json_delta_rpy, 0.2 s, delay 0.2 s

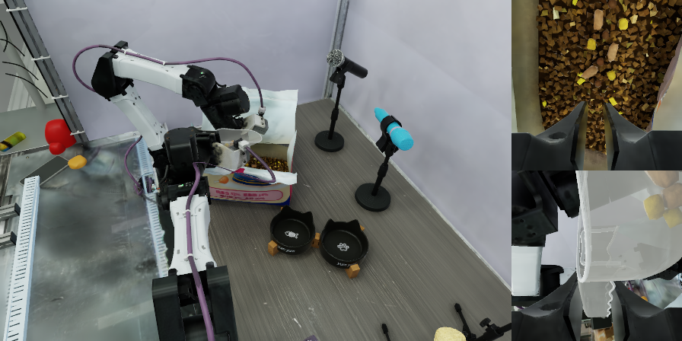R 84 117 315, 46 87 -19, 4 -23 -97, 26. L 192 190 147, 39 -11 -91, -29 -96 0, 14. Camera 8 -529 843, 24 65 -72, 94 -34 0

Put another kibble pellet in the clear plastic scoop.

{"right": {"grip": 0.00}, "left": {"position": {"x": 2.7, "y": -1.0, "z": -11.1}, "grip": 0.15}}
